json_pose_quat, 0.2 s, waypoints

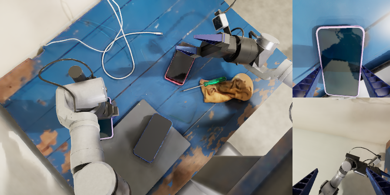R 403 -153 256, 67 64 38, 36 18 -92, 102. L 462 190 25, -2 2 -100, -60 -80 0, 82. Camera 249 159 907, 17 -16 -97, -69 -72 0
{"right": {"position": [0.403, -0.153, 0.256], "rotation": [0.745, -0.523, 0.187, -0.370], "gripper": 0.102}, "left": {"position": [0.462, 0.190, 0.025], "rotation": [0.005, -0.949, 0.314, 0.013], "gripper": 0.082}}

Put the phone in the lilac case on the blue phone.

{"right": {"rotation": [0.744, -0.523, 0.187, -0.370], "gripper": 0.103}, "left": {"position": [0.460, 0.189, 0.063], "rotation": [0.007, -0.947, 0.320, 0.008], "gripper": 0.041}}
